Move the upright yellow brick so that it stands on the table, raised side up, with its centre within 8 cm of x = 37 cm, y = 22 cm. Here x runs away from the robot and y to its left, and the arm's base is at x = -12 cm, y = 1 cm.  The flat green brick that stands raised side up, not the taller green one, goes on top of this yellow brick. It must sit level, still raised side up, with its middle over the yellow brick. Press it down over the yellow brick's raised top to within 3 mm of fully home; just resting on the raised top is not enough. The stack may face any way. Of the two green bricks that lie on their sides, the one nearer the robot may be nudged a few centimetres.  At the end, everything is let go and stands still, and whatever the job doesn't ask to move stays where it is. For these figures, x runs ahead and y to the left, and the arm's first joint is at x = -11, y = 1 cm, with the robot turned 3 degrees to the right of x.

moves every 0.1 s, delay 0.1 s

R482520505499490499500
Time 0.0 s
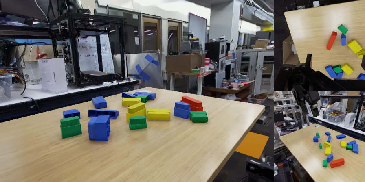C513 R586451398500597524419514443087e630396271

R463541510498479497500
R447560514497470496494
R440571516496465496494
R439574518495464496493
R440572519495464496500
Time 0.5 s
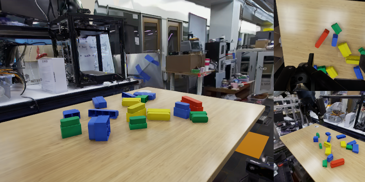C513 R571466402497598522439516423081e628392281

R440570519496464496495
R439570520496463496500
R439570520496463496495
R439569522495463496500
R439567524496464496495
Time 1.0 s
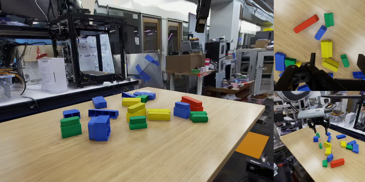C513 R549493406494599515480514403074e615386304

R438567527496464495500
R437568528497464495495
R436570529497463495500
R435571529497463495495
R434572529497463495500
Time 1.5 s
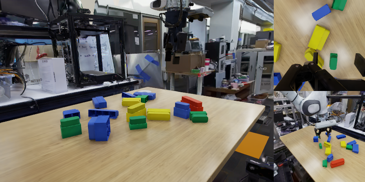C513 R528517411494600508525509404067e590391325

R433572528497463495495
R433572528497464496500
R433573529496464496495
R434573529495464497500
R453553524496474498500
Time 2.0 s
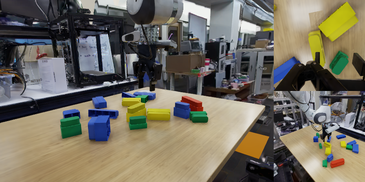C513 R504542417499600503566503425060e567407341

R472532519497485499500
R488513514498493499500
R496500509498496499500
R499495505498497499500
R501496503498497499500
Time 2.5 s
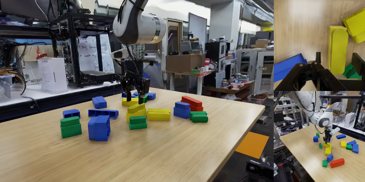C513 R495554422500600501577501436059e558420349

R502499502
R502501501
R501502499
R500502499
R499502499
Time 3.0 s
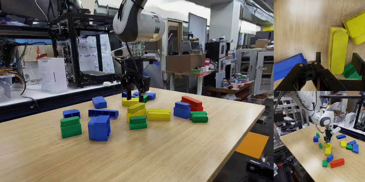C513 R495553423500600499579499438059e559420350

hold
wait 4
R501506495
R502513490500501500500
R502520489
R501524489
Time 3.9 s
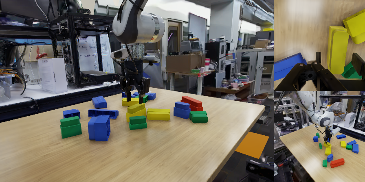C513 R495555422501600499579498439059e559421350

R501525492
R501524495502502501500
R500520497502502501500
R500516498502502501500
R499511498502502501500
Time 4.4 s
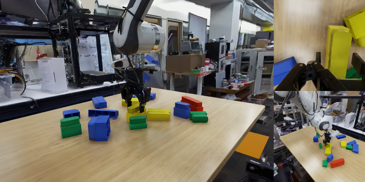C513 R496563420502600498579498439059e557425352

R498508499502502502500
R498504499502502502500
R498502499501503501500
R499501499501503501500
R499500499501503501500
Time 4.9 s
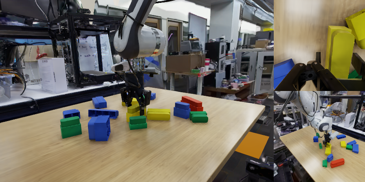C513 R496566420501600499579498439059e556426352

R499500499501503501500
R499501499501503501460
R499501499501502501460
R500501499501501501460
R500501498500501501460
R501501498500501500466
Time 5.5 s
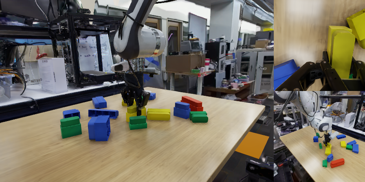C513 R495566420500600500578500438033e556426352

R502501497500500500469
R502478497500500500469
R502455497500500500469
R501433497
R503417496
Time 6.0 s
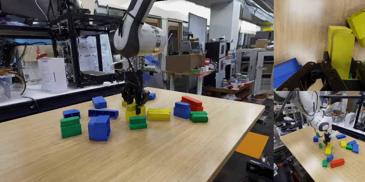C513 R494562421499600501578501437032e557424351

R504424474499509498490
R506438453499519498490
R506462430499528497490
R506480416499533497490
R506489411499537497490
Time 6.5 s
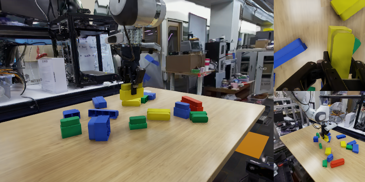C513 R491541409498600500564501423032e563410341

R505492412500539498490
R506504428501534499490
R507516443501528500490
R508532468501518500490
R507544487501510500490
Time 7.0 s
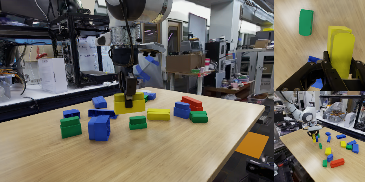C513 R491545379500600499527499404032e563403329

R504534500501505500490
R500521505
R496507505
R494498505
R493494505
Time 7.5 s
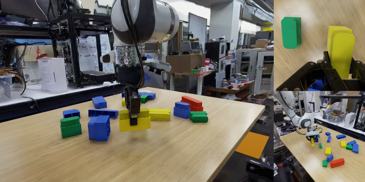C513 R494556376501600500521500402032e559407329

R493494505
R495495504
R497497503
R500498501
hold
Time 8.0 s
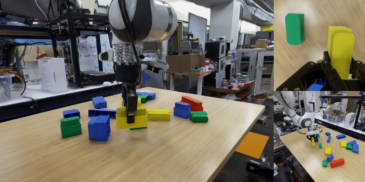C513 R492555378499600501520501402032e559407329

R502500499
hold
hold
hold
hold
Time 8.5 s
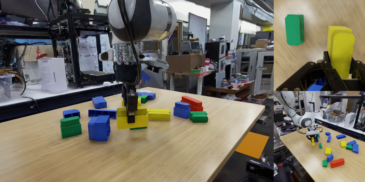C513 R492555377500600500520500402032e559407329

hold
R500506499
R499511497500498500490
R499518497
R499524497
R498527499
R496527500
R494524501
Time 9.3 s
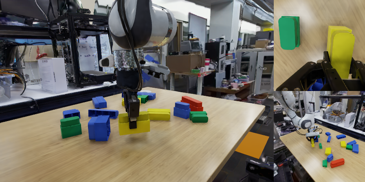C513 R493559376502600499521499402032e557409330

R494520502
R493516502
R494512502
R494509502
R495507502
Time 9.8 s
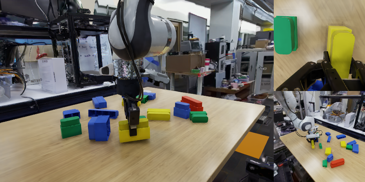C513 R493565376502600500521499402032e554413331

R495506502
R495505502
R495505501
R496505501
R498504501
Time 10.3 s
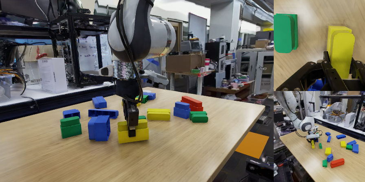C513 R492565376501600500522500402032e553413332

R500502502
hold
hold
hold
hold
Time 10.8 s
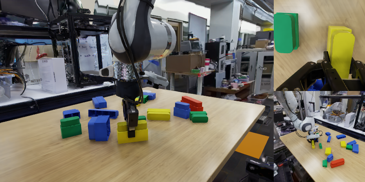C513 R492566377500600500522500402032e553414333

hold
R500501499500500500527
R500501499500500500527
R500501499500500500527
R500500499500500500518
R500477501500500500508
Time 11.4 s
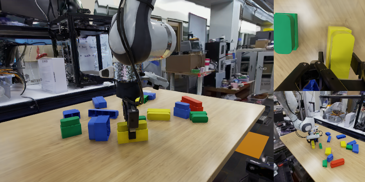C513 R492567376500600500522500402054e554413333

R500455502
R502435507
R508422511
R516428528
R524439542
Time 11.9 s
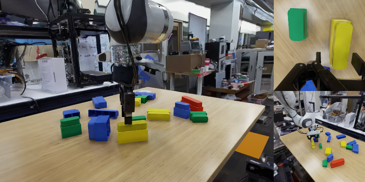C513 R489553380498600500521500402058e559408331

R529471552500500497500
R529498557500501497500
R522526544500500497500
R514545529499500497500
R504539514
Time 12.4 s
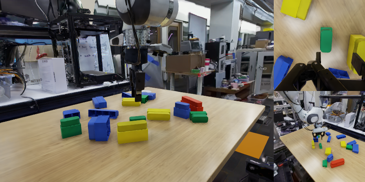C513 R498545397498600500520500402058e565405335

R497526505
R494511502
R494499502
R496495502
R500496500
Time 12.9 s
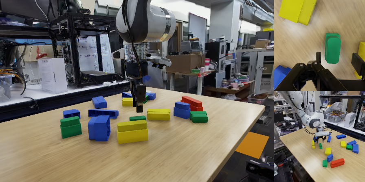C513 R498554400499600500521500402058e560411339

R503499498
R505500497
R505500497
R504499497
R503499498
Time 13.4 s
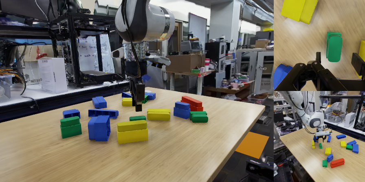C513 R497554400499600500520500402058e560411339

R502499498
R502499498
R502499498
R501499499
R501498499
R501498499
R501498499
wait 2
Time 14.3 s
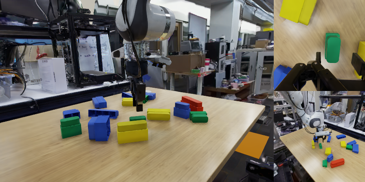C513 R498553400500600499520499402058e561410339

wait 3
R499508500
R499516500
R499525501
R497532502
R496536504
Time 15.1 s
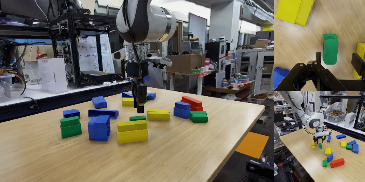C513 R499556399501600499520498402058e560411339

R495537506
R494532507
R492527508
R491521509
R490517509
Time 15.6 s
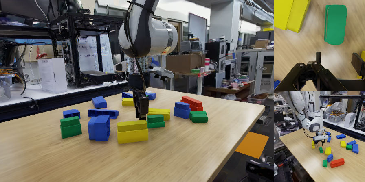C513 R500565398501600498520498402058e557416342

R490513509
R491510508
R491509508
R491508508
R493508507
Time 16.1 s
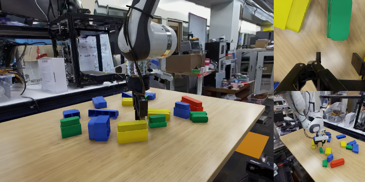C513 R499567398501600499520499402058e556417343

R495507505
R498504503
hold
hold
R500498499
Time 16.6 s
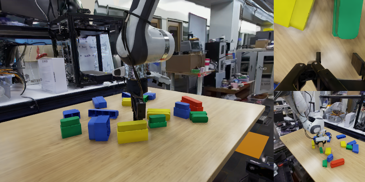C513 R498569400500600499520500402058e555420344

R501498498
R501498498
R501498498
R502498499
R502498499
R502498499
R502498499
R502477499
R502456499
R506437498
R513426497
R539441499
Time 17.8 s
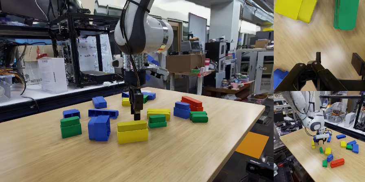C513 R496559401498600500520500402058e558415342

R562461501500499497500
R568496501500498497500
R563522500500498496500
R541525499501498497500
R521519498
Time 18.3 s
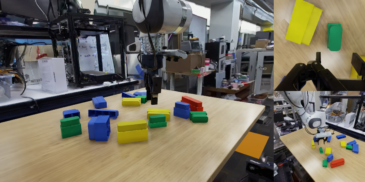C513 R513550403499600498520498402058e569405339

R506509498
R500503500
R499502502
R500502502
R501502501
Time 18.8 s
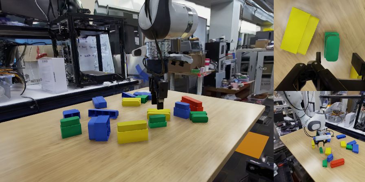C513 R516553402500600499521499402058e569405340

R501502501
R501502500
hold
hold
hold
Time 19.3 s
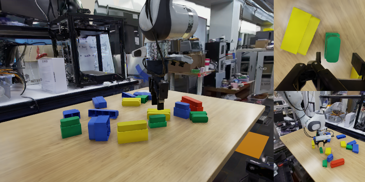C513 R516553402500600499522499403058e568405340

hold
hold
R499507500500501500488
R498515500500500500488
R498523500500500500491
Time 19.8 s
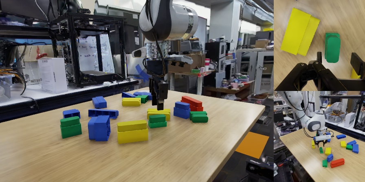C513 R516554402500600500521499402050e568406340

R498529500
R497531500
R495530501
R494525502
R493521503
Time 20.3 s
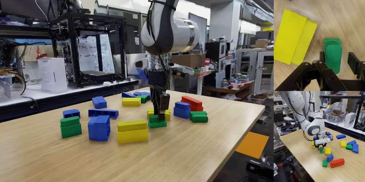C513 R517563401501600500522500402046e564410343

R493515504
R493511504
R493506504
R493503504
R493502503
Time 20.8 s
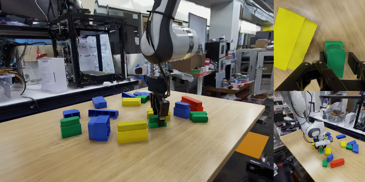C513 R517568401502600501522500403046e562414345

R494501503
R494502503
R496502502
R498502502
R499501500
